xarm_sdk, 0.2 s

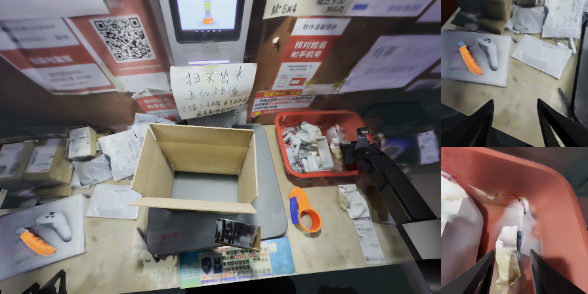R 703 -404 92, 76 -14 -64, 5 -96 27, 41. L 305 529 202, 64 30 -70, 43 -90 0, 52. Camera 393 145 714, 44 -4 -90, -3 -100 3
right.set_servo_cartesian([702.6, -403.5, 92.3, 157.0, -46.4, 19.8])
right.set_gripper_position(352)
left.set_servo_cartesian([304.9, 529.1, 201.9, -179.9, -45.2, 25.2])
left.set_gripper_position(442)

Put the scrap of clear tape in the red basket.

right.set_servo_cartesian([695.7, -408.6, 116.9, 157.7, -48.1, 18.6])
right.set_gripper_position(364)
left.set_servo_cartesian([305.0, 529.1, 202.1, -179.9, -45.2, 25.2])
left.set_gripper_position(444)
